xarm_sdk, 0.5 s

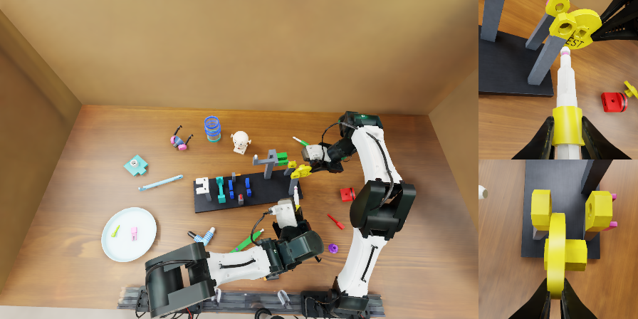R 406 -204 132, -10 48 -87, 99 16 -2, 9. L 254 -134 134, 84 -31 -44, -3 -84 54, 21. Camera 12 40 895, 49 1 -87, 3 -100 0
right.set_servo_cartesian([405.6, -204.1, 131.7, -178.5, -29.4, 98.5])
right.set_gripper_position(84)
left.set_servo_cartesian([254.0, -134.5, 133.6, 129.7, -46.0, 38.7])
left.set_gripper_position(184)

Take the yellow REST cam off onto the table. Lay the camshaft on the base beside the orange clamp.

right.set_servo_cartesian([405.6, -204.4, 134.2, -178.9, -29.3, 98.6])
right.set_gripper_position(0)
left.set_servo_cartesian([249.5, -107.8, 126.9, 149.2, -52.1, 3.1])
left.set_gripper_position(83)
